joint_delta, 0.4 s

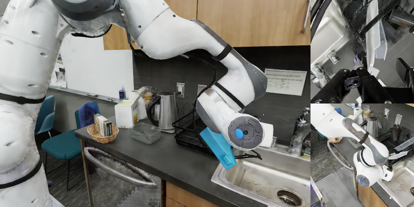R joints -27 24 -23 -117 103 121 -88, 572 -400 192, 91 17 -39, 16 72 68, 51. Camera -126 -474 491, 81 51 -28, 52 -85 -1

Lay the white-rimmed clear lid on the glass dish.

R514554518562522531519499
